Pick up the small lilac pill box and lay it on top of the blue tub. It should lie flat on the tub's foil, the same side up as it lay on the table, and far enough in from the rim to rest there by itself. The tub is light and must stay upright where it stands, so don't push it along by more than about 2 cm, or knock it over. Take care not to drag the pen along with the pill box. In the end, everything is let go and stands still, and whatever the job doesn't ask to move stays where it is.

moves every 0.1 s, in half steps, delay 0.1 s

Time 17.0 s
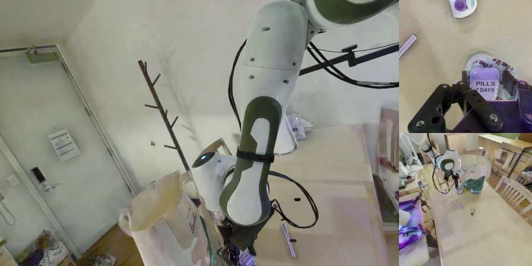C514 R488634372500600500422500437060e569489347

R504458500
R522424499
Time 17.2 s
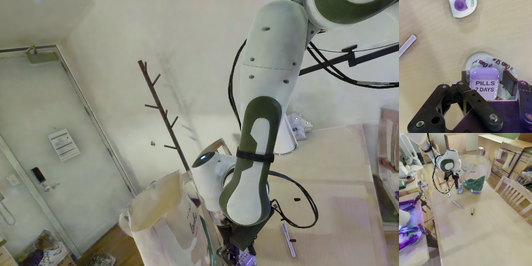C514 R487634372500600501422500437060e570489347

R539394497
R563374496
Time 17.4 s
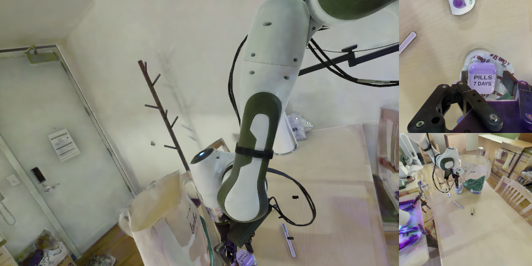C514 R486629373499600501422499437060e572486347

R581364492
R575398491
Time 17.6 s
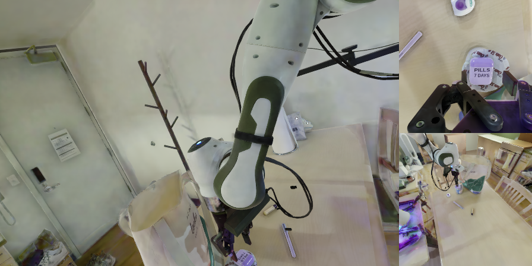C514 R489620373498600501422499438060e578482345

R563436491
R549472492
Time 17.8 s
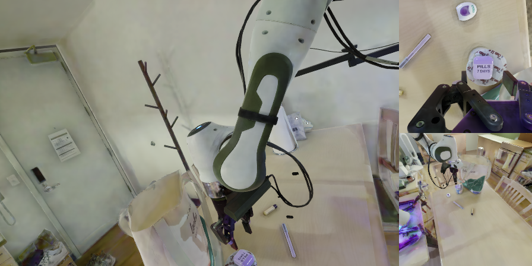C514 R492613373498600500421499439060e584478344

R537494492500496496500
R525500496
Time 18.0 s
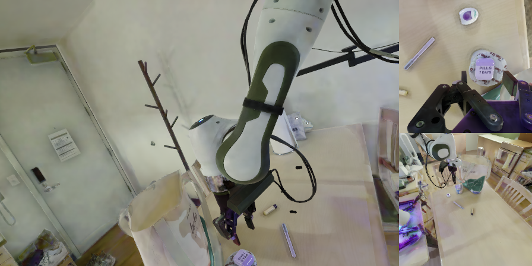C514 R495612372499600500421499439060e586477344

R512498500
R502494504
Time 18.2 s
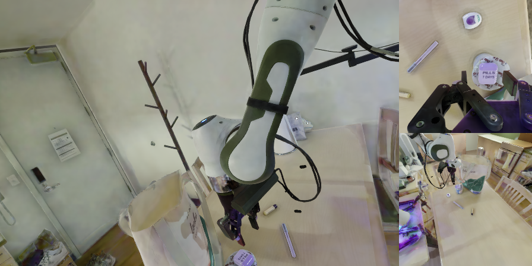C514 R497613371500600500422500438060e587476343

R498492503
R496494502
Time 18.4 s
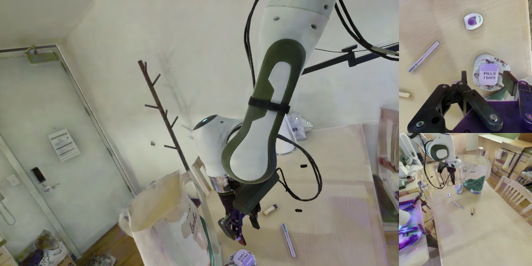C514 R497612371500600500422500437060e587476343

R498496503
hold
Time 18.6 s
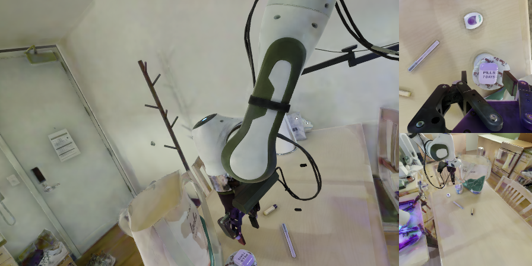C514 R497612372500600501422500437060e588476343

hold
hold
